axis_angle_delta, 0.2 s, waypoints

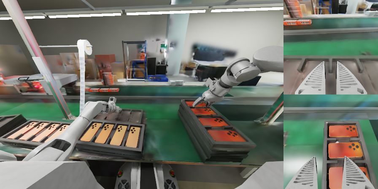R 300 -405 283, 48 -2 -88, -5 -100 0, 86. L 495 272 111, 78 -9 -62, -11 -99 0, 36. Base. Camera -239 26 654, 89 1 -45, 0 -100 -1

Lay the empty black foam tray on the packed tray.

right position: 0.1 -0.1 0.0; rotation: -0.65 -0.35 -0.68 0.2; gripper: 8.7
left position: 1.6 -0.3 -1.7; rotation: -0.16 0.97 0.16 0.4; gripper: 3.6
base: 0.0 0.0 0.0
